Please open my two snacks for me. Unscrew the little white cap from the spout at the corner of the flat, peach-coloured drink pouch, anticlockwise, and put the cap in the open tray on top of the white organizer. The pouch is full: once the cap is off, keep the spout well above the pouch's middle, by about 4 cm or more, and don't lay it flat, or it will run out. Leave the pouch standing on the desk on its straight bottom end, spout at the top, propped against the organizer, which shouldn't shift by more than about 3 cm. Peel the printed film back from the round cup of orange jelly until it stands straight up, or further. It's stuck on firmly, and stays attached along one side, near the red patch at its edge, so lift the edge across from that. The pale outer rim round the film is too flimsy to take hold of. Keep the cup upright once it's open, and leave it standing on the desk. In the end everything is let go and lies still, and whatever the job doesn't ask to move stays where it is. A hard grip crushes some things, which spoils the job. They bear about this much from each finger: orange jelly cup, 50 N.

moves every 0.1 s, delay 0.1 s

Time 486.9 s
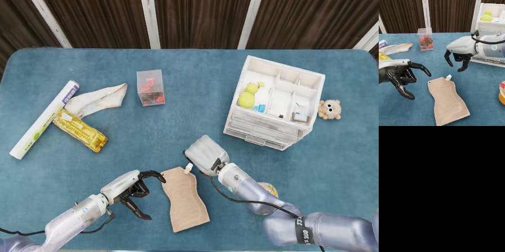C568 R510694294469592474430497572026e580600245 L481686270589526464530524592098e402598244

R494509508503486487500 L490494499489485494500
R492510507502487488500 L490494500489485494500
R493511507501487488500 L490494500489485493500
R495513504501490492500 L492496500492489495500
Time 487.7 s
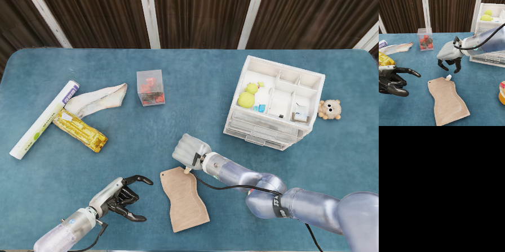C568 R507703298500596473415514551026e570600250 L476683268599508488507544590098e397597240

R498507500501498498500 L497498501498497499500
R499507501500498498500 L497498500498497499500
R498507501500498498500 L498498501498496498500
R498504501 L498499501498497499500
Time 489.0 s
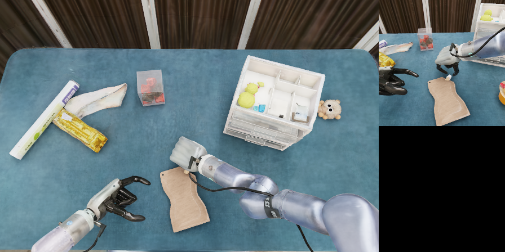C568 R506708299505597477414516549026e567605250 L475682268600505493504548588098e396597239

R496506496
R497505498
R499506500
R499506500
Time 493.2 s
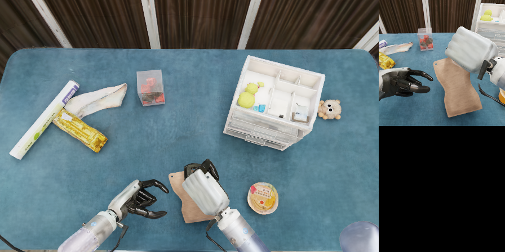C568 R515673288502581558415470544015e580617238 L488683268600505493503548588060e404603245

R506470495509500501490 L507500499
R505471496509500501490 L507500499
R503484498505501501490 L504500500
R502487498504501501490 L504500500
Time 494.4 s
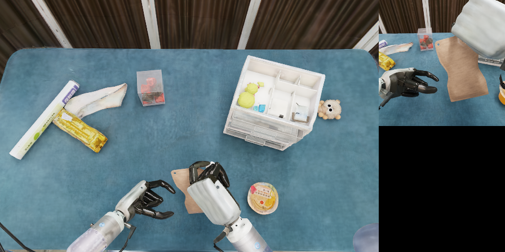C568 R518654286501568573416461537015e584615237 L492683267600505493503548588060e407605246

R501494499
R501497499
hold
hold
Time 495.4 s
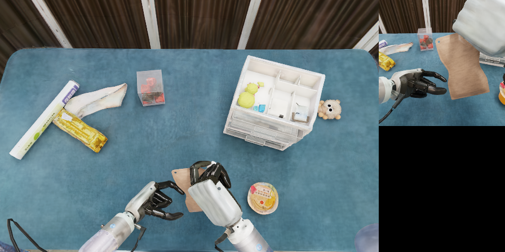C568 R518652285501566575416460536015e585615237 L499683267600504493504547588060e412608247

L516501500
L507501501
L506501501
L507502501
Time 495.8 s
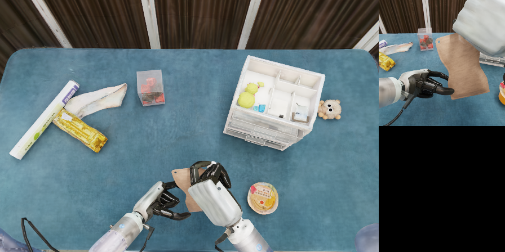C568 R518652285501566575416460536015e585615237 L504684267600504493504547588060e416610248

L508501501
L507501501
L507501501
L507501501
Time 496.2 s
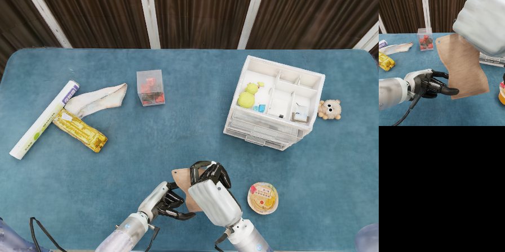C568 R518652285501566575416460536015e585615237 L507684266600504493504547588060e419612249

L505501501
L502501501
hold
hold
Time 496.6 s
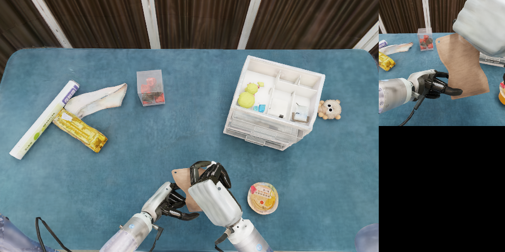C568 R518652285501566575416460536015e585615237 L509684266600504493504547588060e420612249

hold
L499500501501500500460
L499500500501500500460
L499501500500500500473
L499501500500500500487
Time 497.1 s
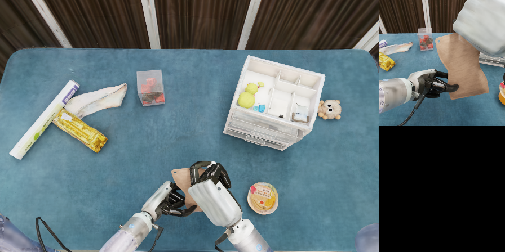C568 R518651285501566575416460536015e585615237 L509684267600504493504546588016e420613249

L499501500500500500491
L499501500500500500491
L500500500500500500491
hold
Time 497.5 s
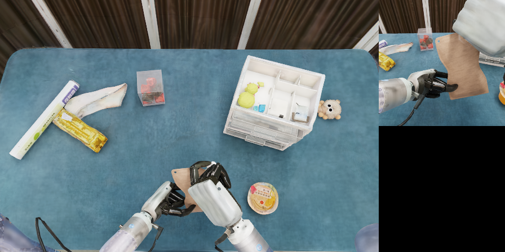C568 R518652285501566575416460536015e585615237 L509684267600504493504546588014e420612249

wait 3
R500500500502497502490 L500499497496506497492
R500500500505493504490 L499497494492511495492
R500499500507492504490 L498496494492513494492
R500499500507492504490 L498496494492514494492
R500500500506492503490 L498496493492515494493
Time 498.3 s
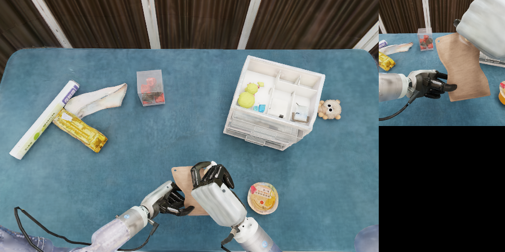C568 R518652286490561578416453526015e585616236 L508683265598495480520555581012e414607249

R500500500506492503490 L498495493492514494493
R500500499506492504490 L497496492492514494493
R500500499507492504490 L496496493493514494493
R499502499506492503490 L494497494493514495493
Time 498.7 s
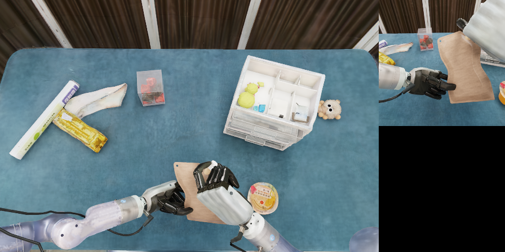C568 R518651286476553581417446511015e584618235 L508681263591482463540562568012e404611240

R500501499506492503490 L495494493490513493493
R501499500504496502490 L499493495491507494493
R501499500504496502490 L500494495492507495493
R500500500505494504490 L498495496492511494493
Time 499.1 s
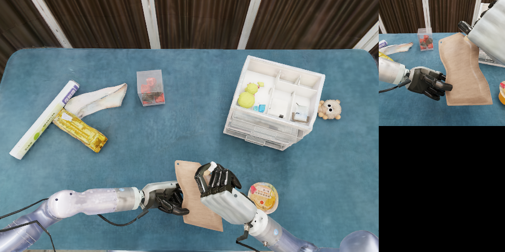C568 R517652285466547582418442500015e581622234 L506680261583472452554564555012e405625230

R500499500505496502490 L500494496494508495493
R500498500505496503490 L500493495494508495493
R500500500505493504490 L498494495492511494493
R501499501504496502490e495514489 L500493496493508495493
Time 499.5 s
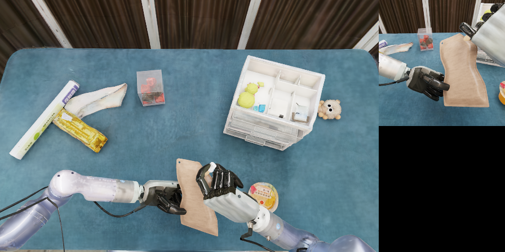C568 R517652285457541581422439489015e579626232 L504679261574462445564565541012e413627234

R501498500e501505494 L503494496497503498493
L502498498
hold
hold
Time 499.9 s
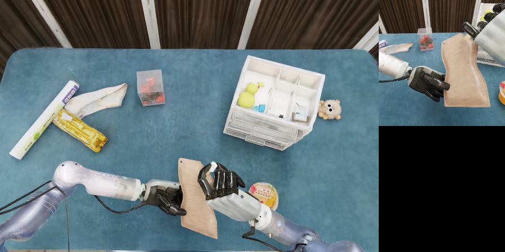C568 R518651285455538581423438486015e578629230 L504678260571458443567565536012e418627237

hold
R501499502
R503496503
R503495503
R504494504
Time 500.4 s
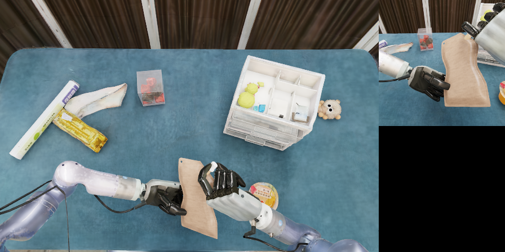C568 R518651285455538580423438486015e578628230 L505678260571458443567565536012e418627238

R505493505
R506493505e506498497 L499501499
R507492506e507498496 L498502498
R508490507502502501490 L498503498
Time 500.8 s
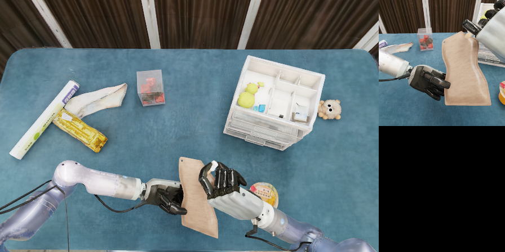C568 R518650286454539580422439485015e580627230 L505677260571457443568564536012e418627238

R508490508502503501490 L498503498
R500500500500500500490 L498504497
R500500500 L497505497
L497505497
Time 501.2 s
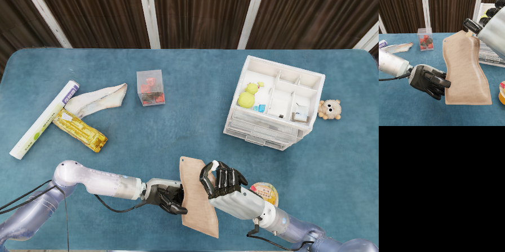C568 R518650286454540579422440484015e581626230 L505677260571457444568564536012e418627238

R501497502 L498504498
R502497502 L498503498
R501500502501502501490 L499503499
R500502502502504502490 L499503499
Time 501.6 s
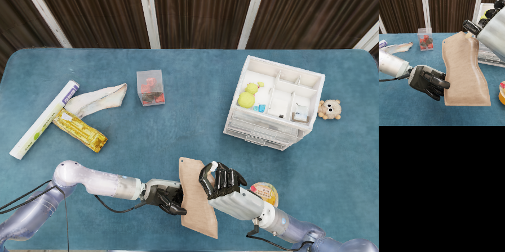C568 R518650285453540579422440484015e581627230 L505677260571457443568564536012e418627238

R499502502502504503490 L500502499
R500500502501503502490
R501498502
R502498502
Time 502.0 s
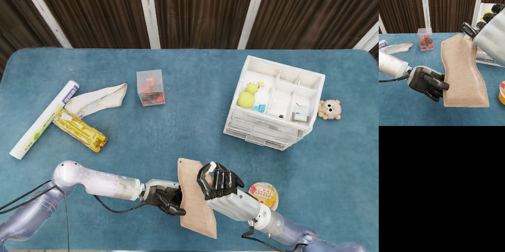C568 R517651285455538581422439486015e579629228 L504678260571458443567565536012e418627238

R502498502
R502498502
R502498502
R502498502
R502498501
R501499501
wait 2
R500498498501499501490 L499497497500502499493
R500496495502498501490 L498495494499503498494
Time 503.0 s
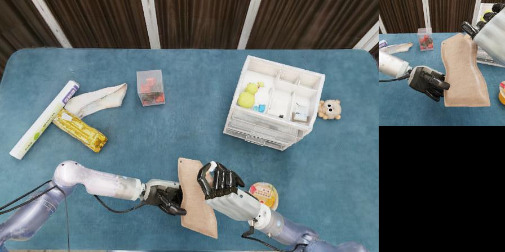C568 R517651286455537581423438486015e579629228 L504678260570458443567565535012e418627238

R499494492503497502490 L497493490497504497494
R499494490503496502490 L497492488497505497494
R499493489503496502490 L497491488497506497494
R497494487503495501490 L497489488497505497494
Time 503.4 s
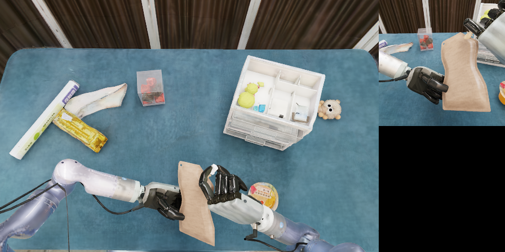C568 R518648283452532581425436481015e578630228 L503675256565454440572564529012e419626239

R494496484503493501490 L499486490497504496494
R494496484503493501490e501504494 L498487490497505496494
R493495484503493501490e502504494 L497488491496505496494
R495496485503494501490 L499487490496505495494
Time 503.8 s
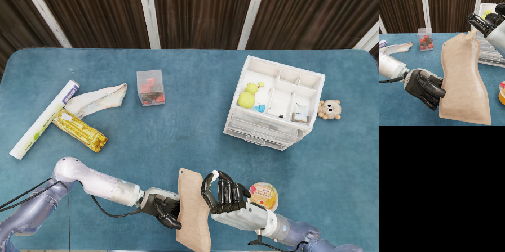C568 R517644279446526580429436472015e578631227 L501672250558449437576562520012e421626240

R495496486502494501490 L500487492497504496494
R494497486502494501490 L500488493497503496494
R495498488502494500490 L499490494498503497494
R494499489501495500490 L500491496498502497494
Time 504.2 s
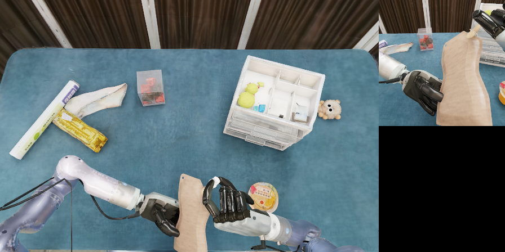C568 R517641275441521578432435466015e578632227 L500668246552444436580559512012e423626241

R494501492500496500490 L500494499
R495503494499497499490 L501496501
R495503496e502502496 L502497502
R495504496e501502496 L501497502
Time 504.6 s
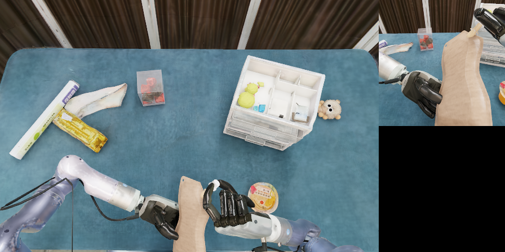C568 R517640273439519577433435463015e578632227 L500667245550442435581558510012e424626241

R496504497 L501497503
R496504497 L501497503
R497502498 L501498502
R498502499
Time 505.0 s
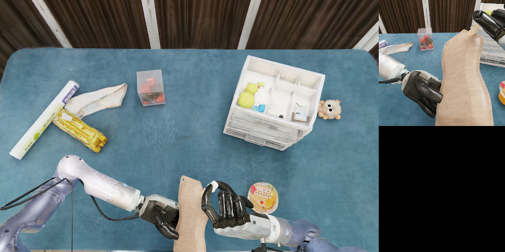C568 R516640273438520576433435463015e578632226 L500667245550442436581558510012e424626241

R498501499
hold
hold
hold
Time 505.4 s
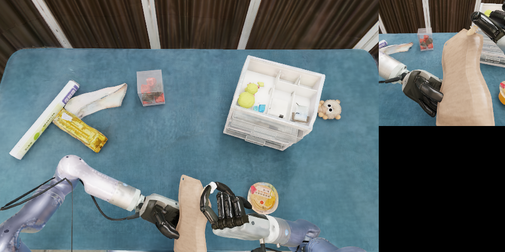C568 R515641272438521575433435463015e578632226 L500666245550442436581558511012e424626241

hold
R502498501
R504496502
R504496503
R503496503
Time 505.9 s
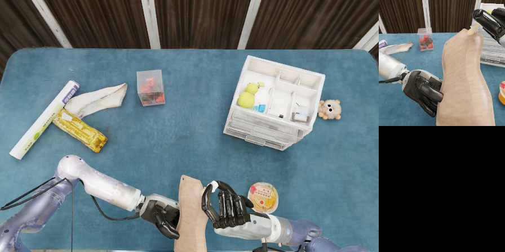C568 R516640273438521576433436463015e579631226 L500666245550442436581558511012e424626241

R503494503
R503494502
R503494503e505500496
R503494503e506501495
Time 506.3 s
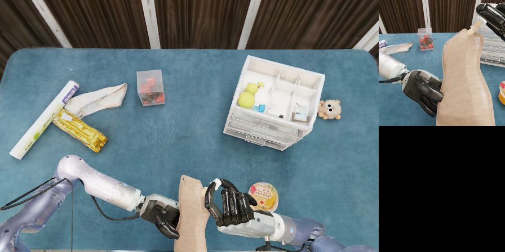C568 R518638274438521575433436463015e581629227 L500666245550441436581558511012e424626241

R504495502
R502498501
hold
hold
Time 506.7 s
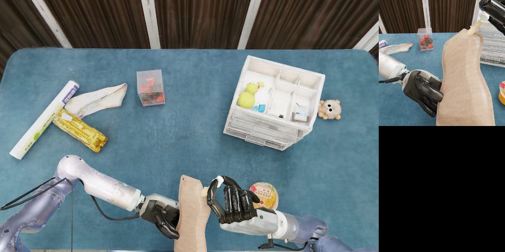C568 R519637275438521576433436463015e583629226 L500666245550442436581558511012e424626241

hold
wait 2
R507492509496504499490
R514485518492508498490
R518491523489511495490
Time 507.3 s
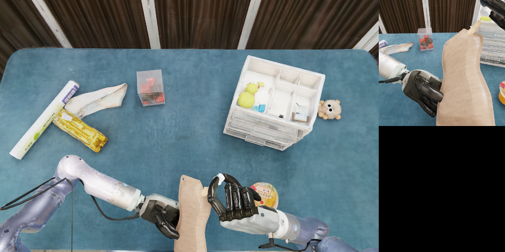C568 R520635277441524577432434468015e587626225 L500666245550442436581558511012e424626241

R517500524488513494490
R515505523487513495490 L501504508505498502494
R514506522486513495490 L503507516509495504494
R514505522486513495490 L503510520511494506494
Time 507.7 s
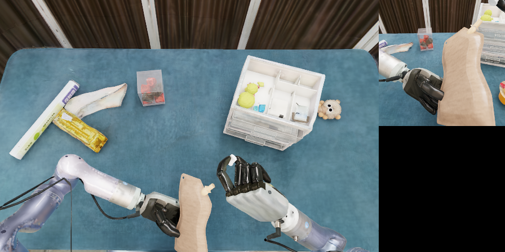C568 R526634286457541581424435492015e597615223 L501667248552445434580558515012e422625241

R515504522487514495490 L503511519511494506494
R515505522487514495490 L503511520511494505494
R514505522486513495490 L503511520511494505494
R514505522486513495490 L503510519511494506494
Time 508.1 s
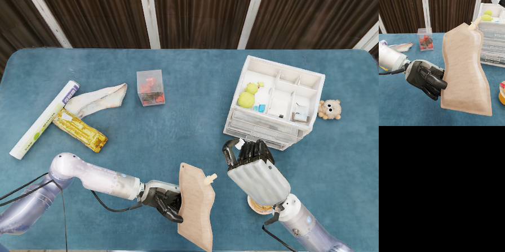C568 R532635295476558578421442519015e603606221 L503670256561460432574560531012e416623240

R514505521486513495490 L503510519511494506494
R514506521486513496490 L503511520512494505494
R513506521487512496490e503488500 L503511520512493505494
R511506521487512496490 L503510519511493505494
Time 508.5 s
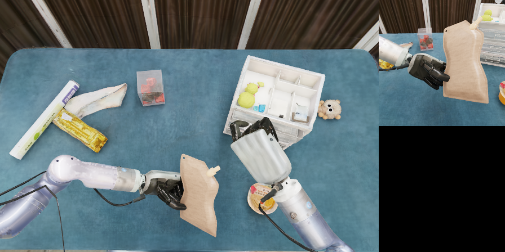C568 R539637304495573568424453545015e605599221 L504674264569475432567558547012e412621239

R511506521486512496490 L503510519511494505494
R510506521486512497490 L503510520511494505494e495492503
R511505521486513497490 L503510520512494506494e495491504
R510506520486513497490 L504509520512494505494
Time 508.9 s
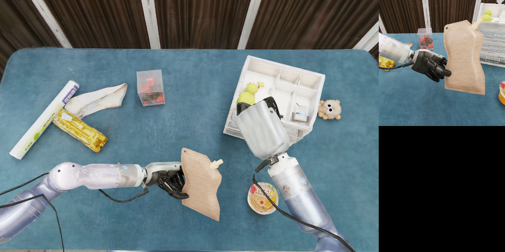C568 R544640313512584552432469566016e603594226 L506678271577491436558554561012e409619239

R510505521487512497490 L505509519512495505494
R511505522487513496490 L504509520511494505494
R513505522487513496490 L504509520513495505494
R511504522488513496490 L504509520513495505494
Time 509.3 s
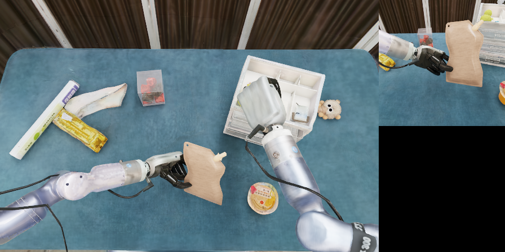C568 R550643322525592531445487583016e595584236 L508681280582505443548547574012e410615242

R512505522488513496490 L505508519513495506494
R510507521487513496490 L505508519513496506494e536450542
R510509519488512496490 L503505520514497505494e535470526
R504506512492507499490 L503502514508496502494
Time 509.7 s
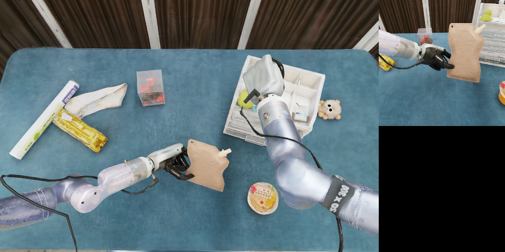C568 R556645331535593509462506592016e583576245 L509685287585521452539537584012e418602253

R501511506495504500490 L503502508504497501494
R502514504497503499490 L503502506504498501494
R501515503498502499490 L503502505504498501494
R500511502498501499490 L503501505503498501494
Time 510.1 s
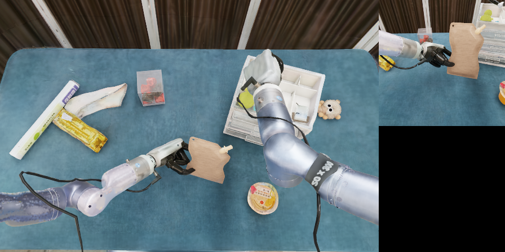C568 R557649334536593500469512594016e577576248 L510687291586526457534532589012e424599256

R500509502 L503501503
R500508502498501500490 L503500503502500500494
R501508502 L502501503503499501494
R501507502499501499490 L502501503503499501494
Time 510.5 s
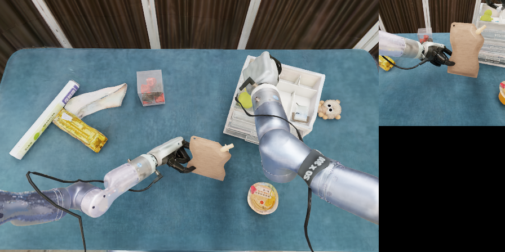C568 R557653335537593497470514594016e575578249 L510687293587529459532530590012e426599256

R501507501 L502500503
R500504501 L502500501
hold
hold
